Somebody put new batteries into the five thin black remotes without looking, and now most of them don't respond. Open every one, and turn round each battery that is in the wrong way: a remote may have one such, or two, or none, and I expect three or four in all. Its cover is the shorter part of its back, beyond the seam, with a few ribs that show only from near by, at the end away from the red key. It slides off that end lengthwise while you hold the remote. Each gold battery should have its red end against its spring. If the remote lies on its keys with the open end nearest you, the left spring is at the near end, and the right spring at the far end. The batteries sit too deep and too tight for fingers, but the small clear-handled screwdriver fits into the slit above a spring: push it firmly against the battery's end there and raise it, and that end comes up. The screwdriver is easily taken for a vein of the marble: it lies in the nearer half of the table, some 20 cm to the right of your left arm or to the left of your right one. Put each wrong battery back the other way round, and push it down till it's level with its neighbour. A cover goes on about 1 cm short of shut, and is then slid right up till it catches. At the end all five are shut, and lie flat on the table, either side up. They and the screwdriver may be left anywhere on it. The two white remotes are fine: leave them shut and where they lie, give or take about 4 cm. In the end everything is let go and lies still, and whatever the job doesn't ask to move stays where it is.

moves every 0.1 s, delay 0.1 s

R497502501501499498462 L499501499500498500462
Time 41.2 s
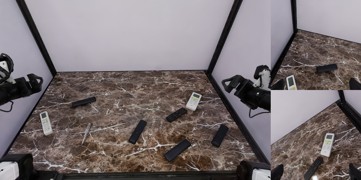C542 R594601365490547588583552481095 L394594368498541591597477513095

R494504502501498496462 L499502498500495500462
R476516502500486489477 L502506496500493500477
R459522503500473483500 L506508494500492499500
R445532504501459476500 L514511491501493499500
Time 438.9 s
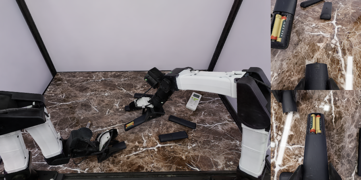C542 R509644361456589487468498595038 L481658334584545532536500407036

R508516487478463526490 L493494510497485508500
R506519491479470530490 L494495514497479509500
R506520493482479529490 L506493515497477507500
R505519496484485528490 L515491517498476506500
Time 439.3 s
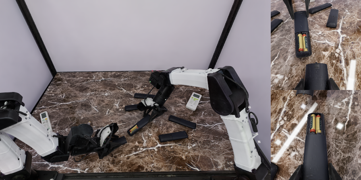C542 R512656365447575461442502581038 L482652337578547541547500412036

R504514493486491522490 L525493520498481504500
R503511494489495516490 L529496521498485503500
R503509491490497509490 L526511526498489504500
R503508490491498504490 L523519530499491503500
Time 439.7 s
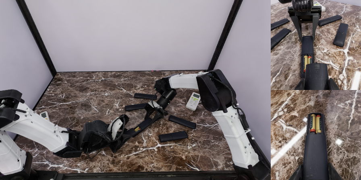C542 R513662367437562453438496578038 L494647344573545551558498419036

R503505490493498501490 L512527524499494505500
R503503489494498500490 L503528518499495505500
R503502489494498499490 L499516509500496503500
R503502489494498498490 L501504504
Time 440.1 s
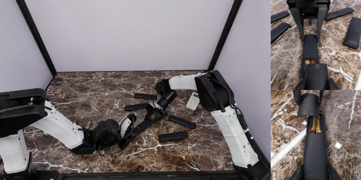C542 R513663367436560452437496578038 L497657349568551553561500421036

R503502490494499498490 L503497503
R504502489494499498490 L503495503
R504502489494499498490 L502496503
R504501490495499498490 L501498502
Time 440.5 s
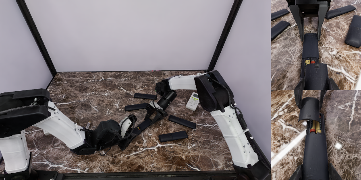C542 R513663366436559450437496577038 L497656349568550553562500421036

R503501492496499498490 L500498502
R502500494497500498490
R501500496
R500500498
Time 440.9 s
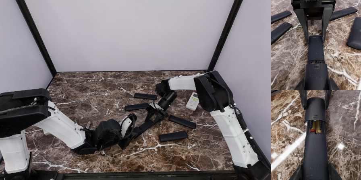C542 R514663365437558449436499577038 L497656350567550555563501423036

hold
hold
hold
L500504499499501500490
L501507499
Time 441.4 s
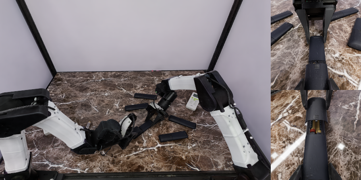C542 R514663365437558448436499577038 L497656350567549555564500423036

L501509499
L502510499500500500490
L503508499
L503507499
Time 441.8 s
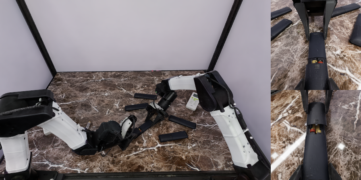C542 R514663365437558448436500577038 L497659350566551555564501423036

L503506500
L503505500
L502503500
L501503499
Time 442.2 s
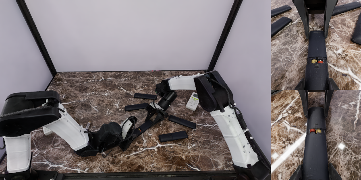C542 R514663365437558448437500577038 L498661351566550556564500423036

L500503499
L499503499
L499503498
L499503498
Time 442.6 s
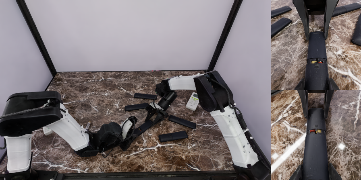C542 R514663365437558448437500577038 L498661351567549556564500423036

L499503498
L499503498
L499503498
L499503498
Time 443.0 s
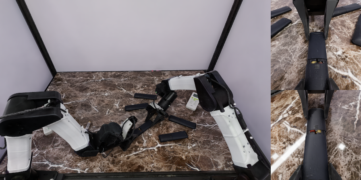C542 R514663365437558448437500577038 L498661351567549556564500423036

L499503498
L499503498
L499503498
L499503498
L499503498
L498503499
L498502499
L498502499
L498502499
L498502499
L498502499
L498502499
L498502500
L498502500
L498502500
L497504499
L496505498499501501490
L497505498
L497505498
L498505498
L498505498
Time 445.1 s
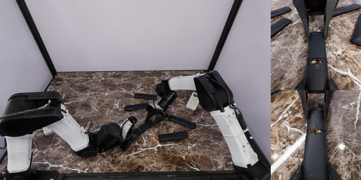C542 R514663365437558448437500577038 L498661351567548556564500423036

L497505498
L498505498
L498505499
L498505499
L498504499
L499504498
L499504498
L499504499
L498504499
L499504499
L499504498
L499504498
L499504499
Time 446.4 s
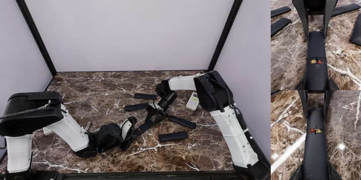C542 R514663365437558448437500577038 L498661350568548556564500423036

L499504499
L498504499
L499503499
L498503499
L498503499
L499503499
L498503500
L498503500
L497507500499500503490
L497510499499501504490
L496513499498501505490
L496514499498501506490
L498513502498501505490
L500511505498501505490
L502510508499501504490
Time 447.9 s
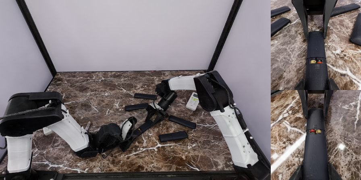C542 R514663365437558448436500577038 L498661351568548555563499423036

L502510507499501504490
L501509509499500503490
L503507512499500503490
L505506515
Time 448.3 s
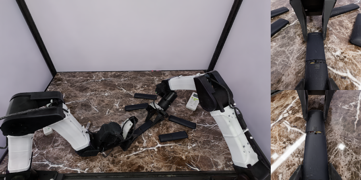C542 R514663365437558448437500577038 L499661351569548554562499421036

L504506514
R498500498 L505505515500499502490
R497500497 L505503517
R496500496 L507502519500498501490
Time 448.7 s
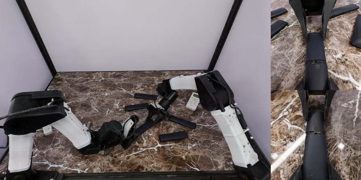C542 R515663366437558449437500578038 L500661353570548553561500420036

R495500496 L506502519
R494500495 L507501520501497500490
R492500493 L507499522501497500490
R491500493 L508498524501497499490
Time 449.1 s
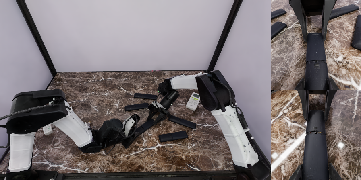C542 R517663367437559450438500578037 L502661354570548552560500420036

R490500492 L507498523501496499490
R489500491498498501490 L508497525502496498490
R488500490498497501490 L507496526502495498490
R488500490498497502490 L507494527502495498490
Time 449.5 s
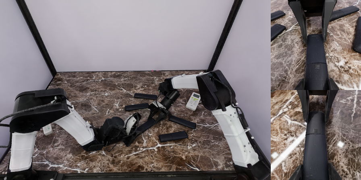C542 R517663368437560451439500579037 L503661356571548551559499419036

R487500489498497502490 L507494527502495498490
R486500489498497502490 L508493529503495498490
R485500487498496502490 L508493531503495497490
R484500487498496502490 L509492533504494497490
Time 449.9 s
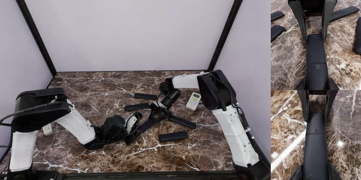C542 R519663369436560452440500580037 L504661357572548550558499418036

R483500486498496502490 L508492532504494497490
R481500484498495502490 L508491534504493497490
R480500483497495502490 L509490536504493497490
R480500482497495503490 L510488538505493496490
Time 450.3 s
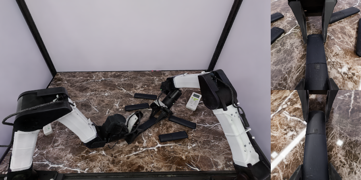C542 R520663370436561453440500580037 L505661358572548549557499418036

R478500481497495503490 L500500500500500500490
R477500479496494503490 L500500500
R476500478496494503490
R476500478496494503490 L499499503
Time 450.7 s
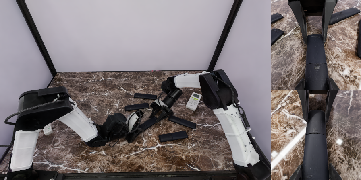C542 R520663370436561453441500581037 L506661359573548549556499417036

R476500478496494503490 L500499502
R476500478496494503490 L496499498500497500490
R476500478496494503490 L493499494500495501490
R477500478496494504490 L490498493500494501490
R478500480496495504490 L491498495500494501490
R481500482496496504490 L492498497501493501490
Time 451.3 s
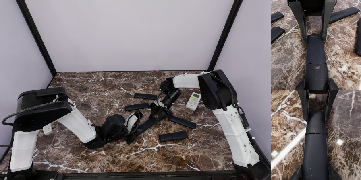C542 R519663369437562452439500579037 L504661357572548550558499418036

R483500485496496503490 L492498497501493501490
R484500485496497503490 L491497496500493501490
R485500486496497503490 L490497495500493502490
R487500489496498503490 L490497495500493502490
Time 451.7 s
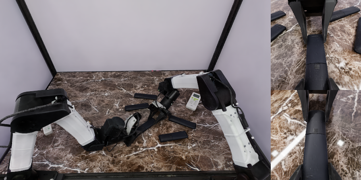C542 R517663367438561451437500578037 L503661355571548552560499420036

R489500491496499503490 L492497498501493501490
R491500493497499503490 L494497500501494501490
R494500495497500502490 L495497502501495501490
R494500496498500502490 L496497503501496501490
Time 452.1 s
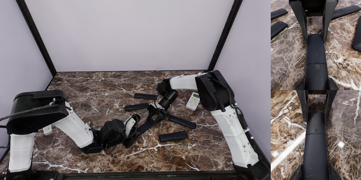C542 R516663366438560450437500577037 L502661354569548554562499421036

R495500496498500502490 L496497503501496501490
R495500496498500502490 L496497503501496501490
R495500496498500502490 L496497504501496501490
R495499496498500502490 L496497504501496501490
R495496496498500502531 L496492503501496501532
R495491496498500502531 L496488503501496501532
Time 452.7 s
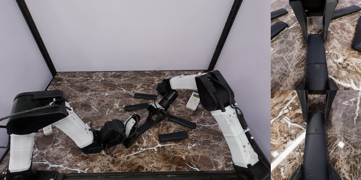C542 R515663366438560449437500577038 L502662353569550553562499421043

R495492497498500502529 L497486504501496500524
R502492505 L500483505502497498500
R512489511499503500500 L497486504502496498500
R519486511497503499500 L493489501502496499500
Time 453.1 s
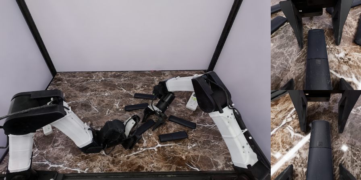C542 R512663360440558444434503575067 L500663353567552553562500422067

R522475517497503499500 L489483498502496500500
R524465526500504499500 L486477495502496500500
R525455533503505500500 L486467494503497499500
R526450533504505500500 L488460494503497497500
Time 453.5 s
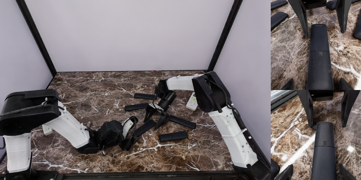C542 R516658362441555441435511575067 L496663350564557551562501421067

R523456532506505501500 L491451496505496495500
R519462532508504502500 L497443499506496491500
R516473526508503502500 L505437504508495486500
R514479522508502502500 L511434508509495483500
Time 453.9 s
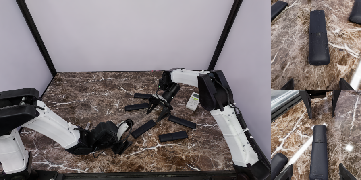C542 R518650367439555443437510577067 L489659344561563548560503420067

R514486518507502501500 L513442511509494483500
R514488518507502501500 L514449512508494484500
R513489519508503501500 L515454514508494484500
R513489519508503501500 L515455514508494484500
